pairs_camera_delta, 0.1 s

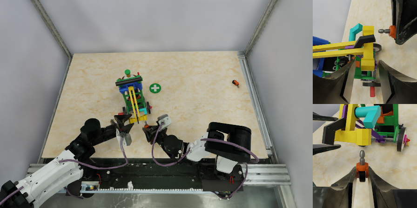R -47 112 900, -63 -62 47, 76 -35 54, 17. L -115 75 871, 86 -33 39, 19 92 35, 42. Camera 946, -4 -49 -87

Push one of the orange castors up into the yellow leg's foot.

R: grip=-15 | L: grip=-34
